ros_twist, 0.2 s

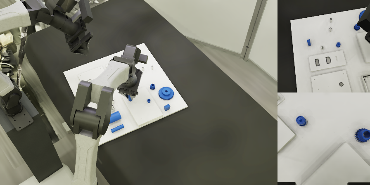R 374 -5 42, 33 20 -92, 55 -83 2, 13. L 320 199 195, 61 -25 -75, -40 -92 -2, 73. Camera -62 -598 1098, 37 45 -81, 78 -63 0

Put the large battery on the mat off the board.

right_twist: {linear: {x: 0.005, y: -0.053, z: 0.116}, angular: {x: -0.01, y: 0.02, z: -0.15}}
right_gripper: {position: 0.000}
left_twist: {linear: {x: -0.017, y: -0.077, z: -0.043}, angular: {x: 0.07, y: 0.15, z: -0.60}}
left_gripper: {position: 0.073}
